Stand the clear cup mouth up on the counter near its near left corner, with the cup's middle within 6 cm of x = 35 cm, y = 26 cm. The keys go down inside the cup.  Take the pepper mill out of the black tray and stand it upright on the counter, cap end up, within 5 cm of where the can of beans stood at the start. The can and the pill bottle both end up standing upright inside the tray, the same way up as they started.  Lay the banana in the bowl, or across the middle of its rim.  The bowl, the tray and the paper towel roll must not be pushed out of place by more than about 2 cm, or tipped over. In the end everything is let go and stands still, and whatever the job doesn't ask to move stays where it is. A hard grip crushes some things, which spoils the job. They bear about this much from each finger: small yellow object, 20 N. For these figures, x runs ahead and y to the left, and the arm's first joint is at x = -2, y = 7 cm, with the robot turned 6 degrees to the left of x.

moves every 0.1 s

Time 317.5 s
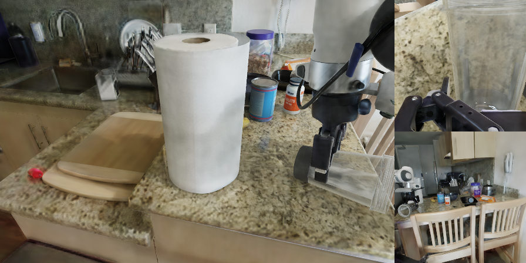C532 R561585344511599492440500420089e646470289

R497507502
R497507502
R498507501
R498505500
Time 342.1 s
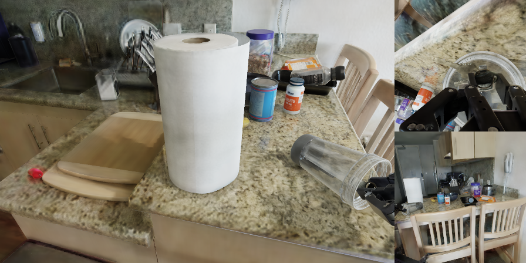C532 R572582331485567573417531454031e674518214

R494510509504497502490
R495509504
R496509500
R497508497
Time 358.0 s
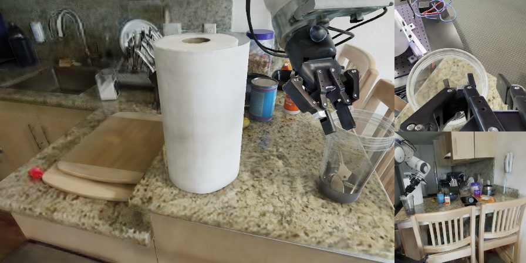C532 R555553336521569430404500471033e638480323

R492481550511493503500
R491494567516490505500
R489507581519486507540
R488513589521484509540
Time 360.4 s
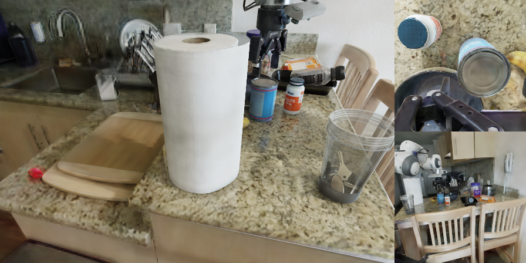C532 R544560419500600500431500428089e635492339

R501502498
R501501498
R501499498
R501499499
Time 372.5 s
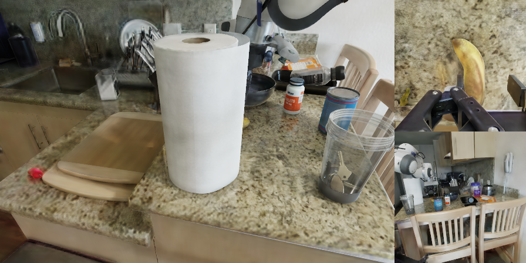C532 R521577398486599501486499401059e633491336

R463515514501491504500
R477504513502495503500
R486496512503498502500
R491493510503499501500
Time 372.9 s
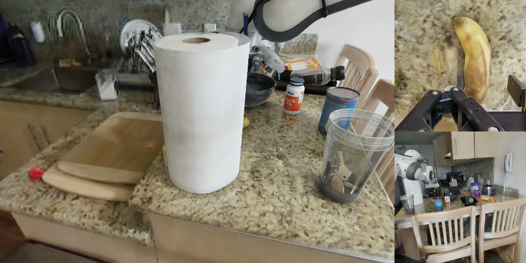C532 R515581400483599498491497400059e629497342

R494492509504499500500
R495494508504499500500
R496495507503499500500
R496496505
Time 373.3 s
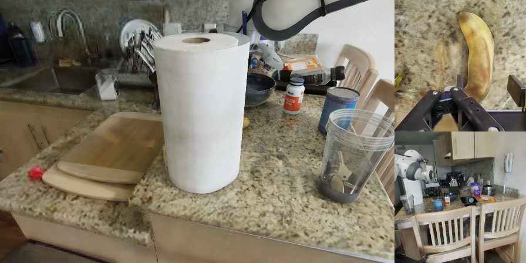C532 R514580401483598500491499400059e628497341

R497498503
R499499502
hold
hold
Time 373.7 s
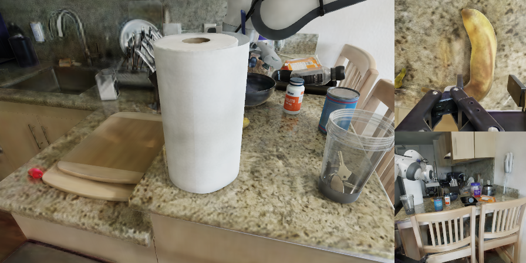C532 R513580402482598501492500400059e628497341

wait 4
R499506499500499499500
R497513498500497499500
R494525498
R492534499
R491533500
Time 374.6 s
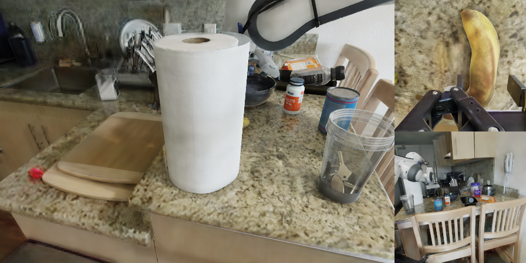C532 R513586401484599501494500400059e626500343

R491528501
R494516502
R495506502
R497499502
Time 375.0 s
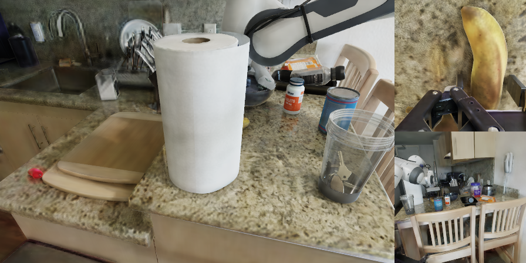C532 R511592401484599500495499400059e625503345

R497497502
R497498501
R497498501
R498499501
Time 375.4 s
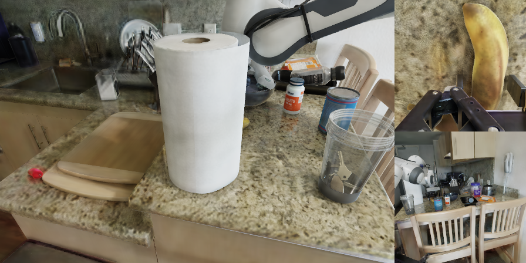C532 R511592401483599500495499400059e625503345

hold
hold
hold
hold
hold
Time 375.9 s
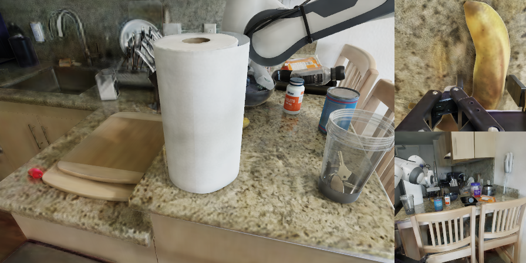C532 R510592402483599501495500400059e625503345

R501499499500500500473
R501499499500500500473
R501499499500500500475
R501499499500500500485
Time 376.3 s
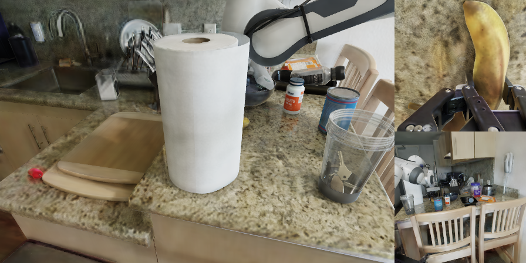C532 R510592402483599501495500400034e625503345

R501500499500500500495
R502500499
R502500499
R502500499
R502500499
R502500499
R502500499
R502500499
R502495499
R501489499
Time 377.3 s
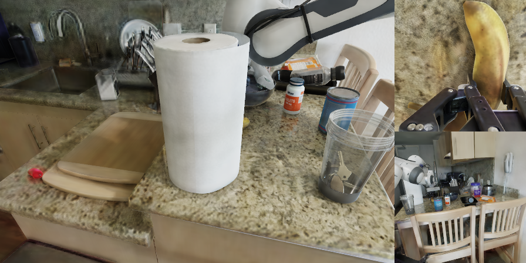C532 R510591402483599501495500400031e625502344

R501478499
R501468499
R501467498
R501470497
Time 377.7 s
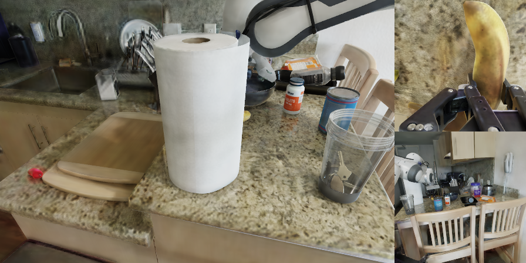C532 R511585402483598503494502400031e625500342

R500479497
R499487497
R498493497497499500500
R498495498497499500500
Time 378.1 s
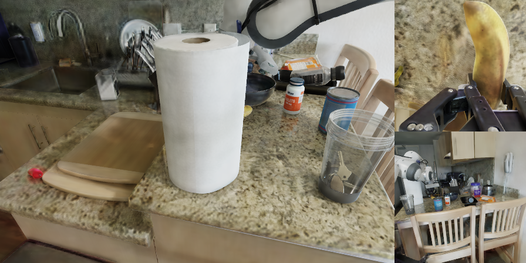C532 R511582402483599503494502400031e626498341

R497495499497499500500
R497496500
R496499501
R496502501
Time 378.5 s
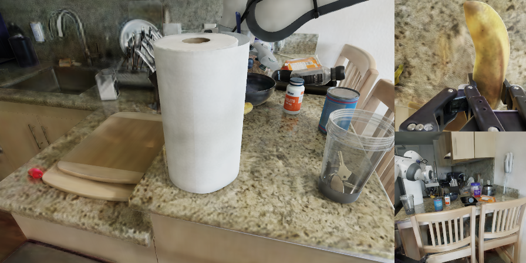C532 R511580401484599502494501400031e626498341

R496504500
R497504500
R498502500
hold
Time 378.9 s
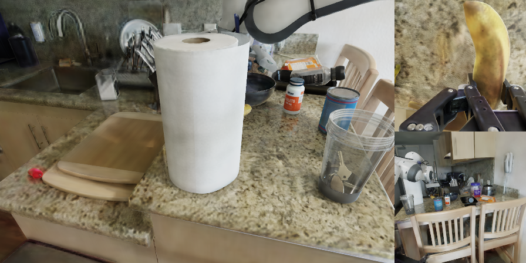C532 R511582401483599500495499400031e625500342

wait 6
R502500501
R502500501
R503497504501502500500
R505493507501503500500
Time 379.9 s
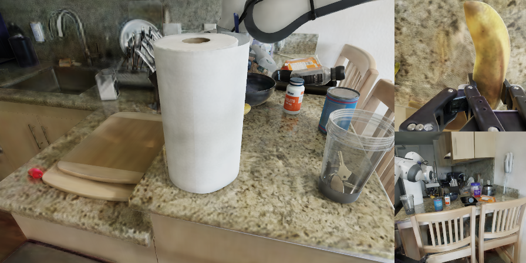C532 R510581401483598500495499400031e625500342

R510484517502509501500
R514477525502513501500
R522468537502520502500
R527462545502525502500
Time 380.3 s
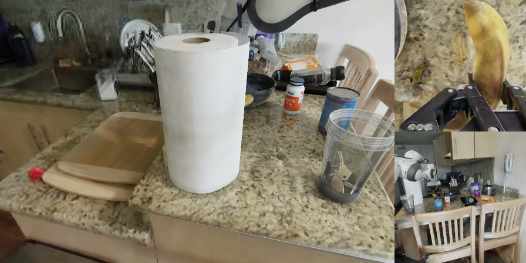C532 R513575410481598505482501402031e626499342

R532466553502528503500
R534473558503530503500
R534485560502530503500
R532494560502529503500
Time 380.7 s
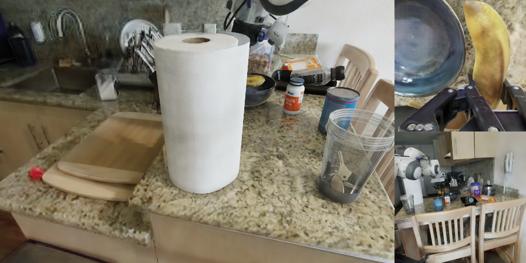C532 R524567428482597514455505411031e628498342

R528499555502526503500
R521502551502523503500
R513508542502519503500
R507513535501516503500
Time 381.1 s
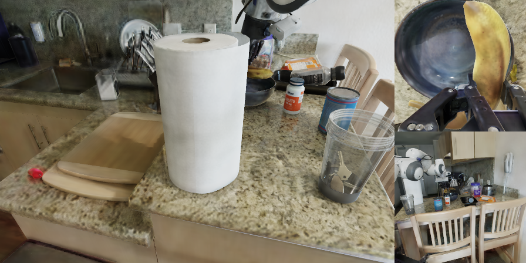C532 R533566442484597520437506422031e628500344

R502529525501511502500
R499541519501508502500
R496545513502505502500
R495544509502503501500
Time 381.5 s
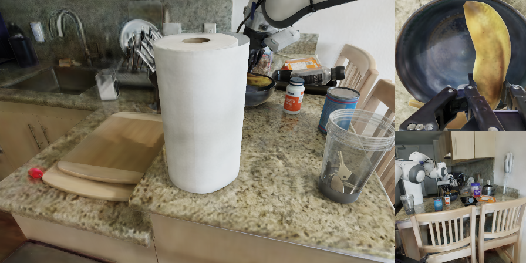C532 R533575447485597521432505427031e627504347

R497535505502502501500
R498526503
R499515503
R500509503
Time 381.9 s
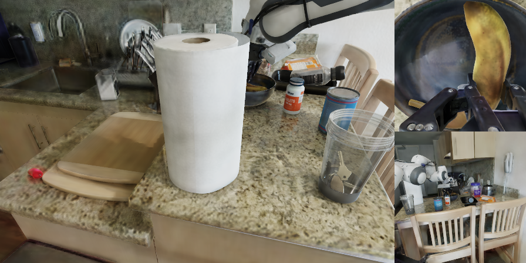C532 R533582447485597521432505427031e627506348

R500506503
R500506502
R501506502
R501505501
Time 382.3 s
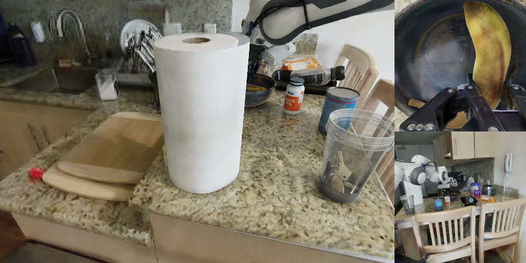C532 R532582448484596522431505427031e627506348

R501504501
R502502501
hold
R502499500
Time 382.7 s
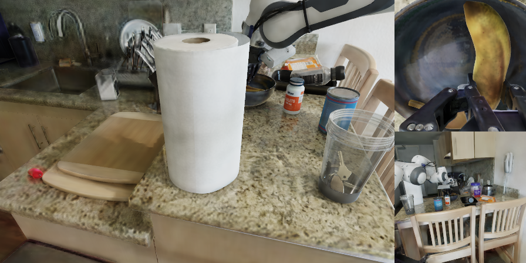C532 R532583448484596523431506428031e627506348

R502499500
R502498500
R502498500
R501498500
R501498500
R501498500
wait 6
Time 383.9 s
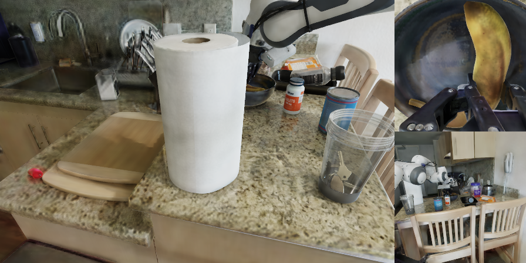C532 R533583448484596523431506428031e627506348

R501501499499500500511
R501501499499500500511
R501501499499500500510
R500501498
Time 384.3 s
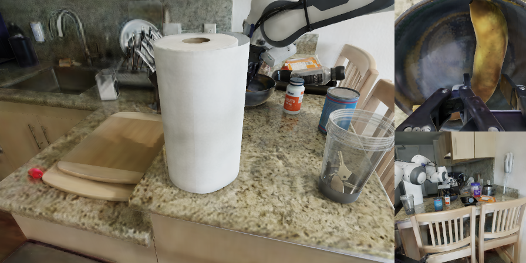C532 R533583449484596523431506428043e627506348

R499502497
R498502497
R498502497
R498502497
R498501497
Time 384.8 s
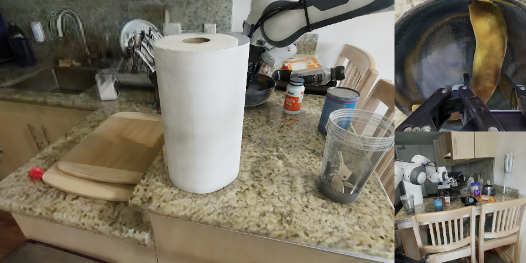C532 R533583448484596523431506428043e627506348

R498501498
R499493498
R500485498
R505466497
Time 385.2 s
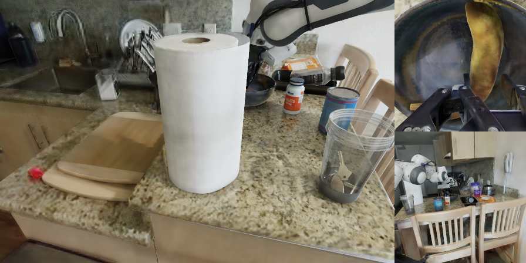C532 R533582447484596522431506428043e628505347

R509450496
R530450501502497503500
R549457506504494505500
R574471510505491507500
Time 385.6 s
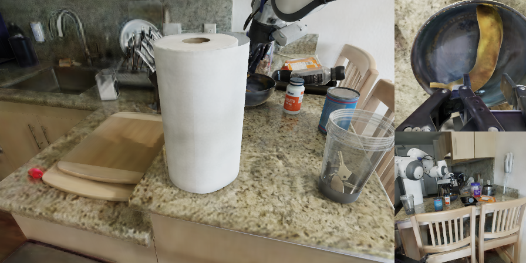C532 R540567448481595523433504426043e633498344

R589482513506490509500
R597489512507489510538
R598492509508489510538
R596493507509489510536
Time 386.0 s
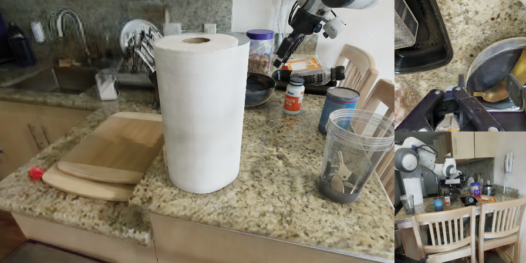C532 R568563454467591524441500420060e651488338

R594493507509489509526
R593495508509489509516
R591496510509489510507
R588499513509490511500
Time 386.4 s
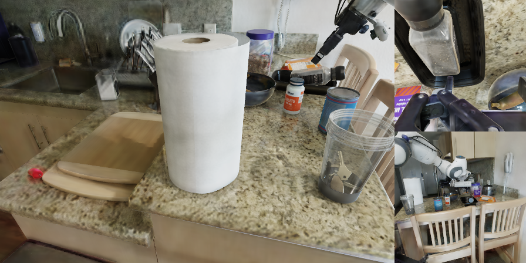C532 R598562457455586525450499413081e664483331

R586501515509490511500
R572506514508490510500
R558509513506490510500
R535510512505492509500
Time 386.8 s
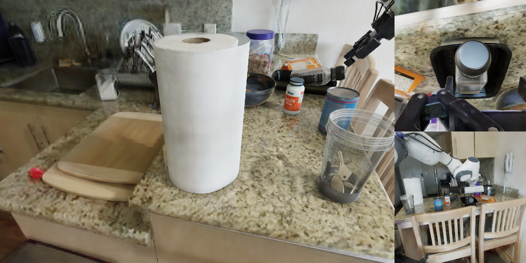C532 R621565459448582525457500410081e675484329

R519508512504494508500
R505501512504496507500
R499495511503498505500
R497490511503499504500e502504505
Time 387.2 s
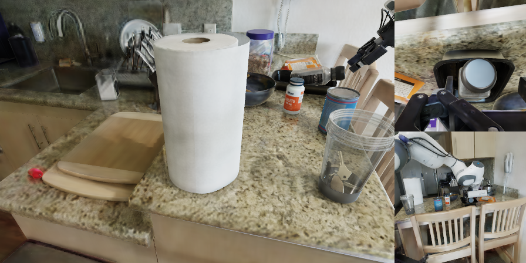C532 R625570459443579523461499408081e680487331

R499489511503499503500
R500489511503499503500
R501491511503499502500
R502493509
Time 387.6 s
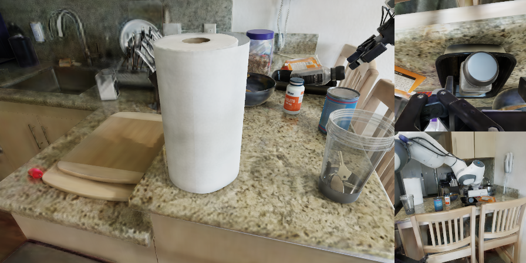C532 R625568461441577525461500408081e680487331

R501497507
R500500504
R500502503
R500502501
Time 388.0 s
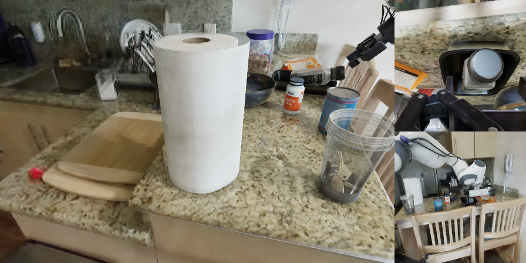C532 R625567462441576525462500408081e680488332

hold
hold
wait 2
R496501498500502499500
R493503497499504498500
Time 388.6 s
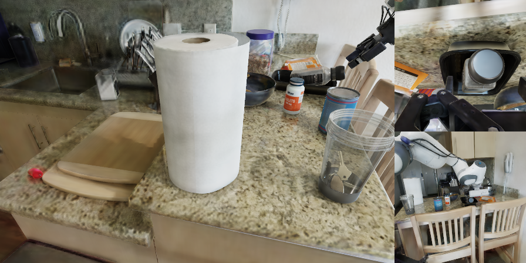C532 R625567462440576525462500408081e680488332

R487512500499504498500
R483521504499504498500
R481528507500504498500
R480532509500504498500
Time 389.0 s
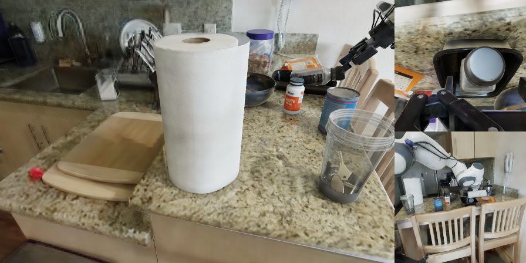C532 R619571463440577524461499408081e679489334

R485529509500504498500
R490524508500503498500
R497515506501503498500
R501508505501503498500
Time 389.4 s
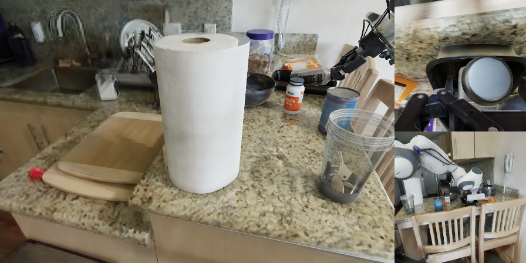C532 R615578464440577524461499408081e678492338

R503503505501503498500
R503502504501503498500
R503502504501503498500
R503502504501503498500
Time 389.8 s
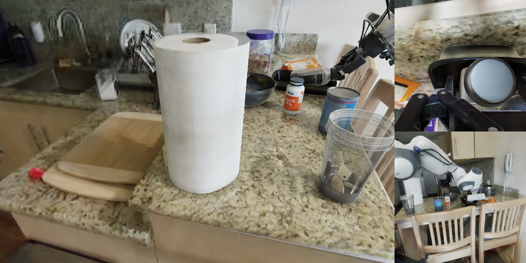C532 R616578465441577525460499408081e678492338

R502502503
R500502501
R499502499
R499502498
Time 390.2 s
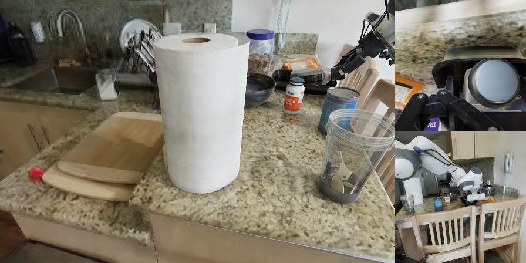C532 R616578466443577526458500409081e678492338

R499501498
hold
hold
hold
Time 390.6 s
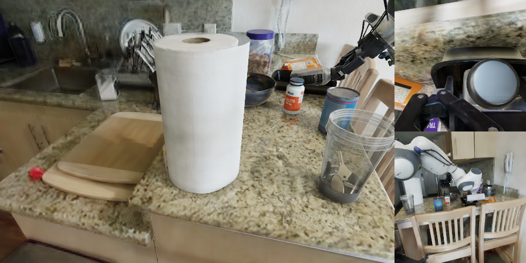C532 R616579465443577526458500409081e678492338

hold
hold
hold
R501500499500500500460
R501500499500500500460
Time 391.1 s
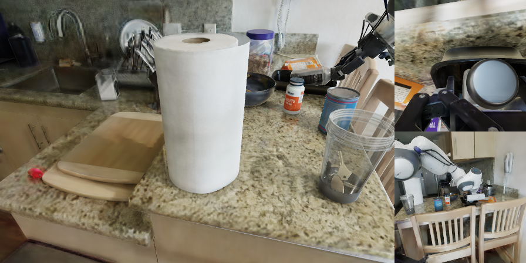C532 R616579465442577526458500409074e678492338

R501500499500500500460
R500500500500500500460
R500500500500500500460
R500500500500500500460
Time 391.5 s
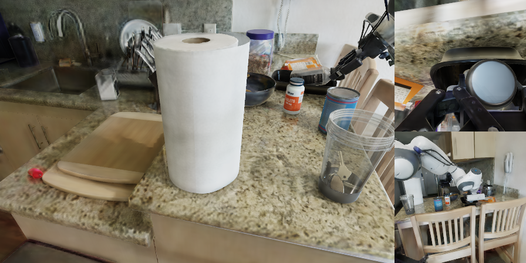C532 R616579465442577526458500409053e678492338

R500500500500500500460
R500500500500500500460
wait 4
R500492500
R500485500
R497466495499503498490
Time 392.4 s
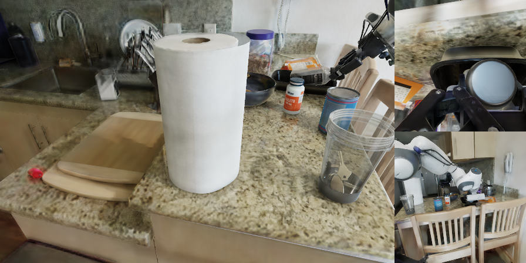C532 R616578465442577527458500409053e678491337

R495447491498507496490
R488432475494516489490
R482423459490524484490
R477421444486531479490
